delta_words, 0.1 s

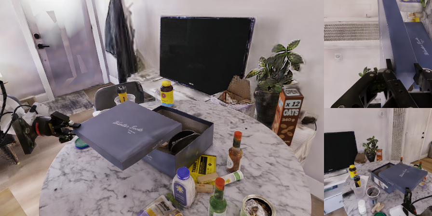R -344 396 601, 98 4 -18, -4 100 1, 32. Camera 588, -3 48 88, 100 7 0

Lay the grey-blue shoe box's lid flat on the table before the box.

R left 43 down 4 near 11 cw 6 tipright 1 close 32
